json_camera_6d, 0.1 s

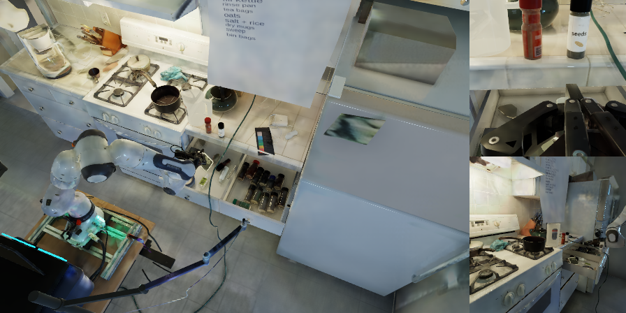R -185 -29 1728, 40 -59 70, 91 34 -24, 0. Camera 1638, 0 -57 -82
{"arm": {"position": [-0.185, -0.029, 1.728], "rotation": [0.103, -0.731, -0.675, 0.909, 0.345, -0.235], "gripper": 0.000}}

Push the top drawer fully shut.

{"arm": {"position": [-0.225, 0.006, 1.704], "rotation": [0.108, -0.752, -0.650, 0.913, 0.334, -0.235], "gripper": 0.000}}
